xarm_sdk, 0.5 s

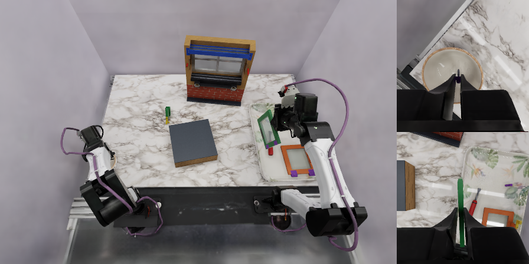R 286 -277 236, 74 15 -66, 20 -98 -1, 10. L 204 469 56, 32 44 -84, 73 -68 -8, 9. Camera -167 47 949, 50 -1 -87, -2 -100 0
right.set_servo_cartesian([285.7, -277.1, 236.1, -179.5, -48.7, 11.0])
right.set_gripper_position(99)
left.set_servo_cartesian([204.0, 468.6, 55.7, -174.8, -32.3, 44.2])
left.set_gripper_position(93)

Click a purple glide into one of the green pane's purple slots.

right.set_servo_cartesian([285.8, -277.1, 236.2, -179.5, -48.7, 11.0])
right.set_gripper_position(0)
left.set_servo_cartesian([277.9, 442.4, 124.6, -178.8, -32.9, 49.9])
left.set_gripper_position(0)
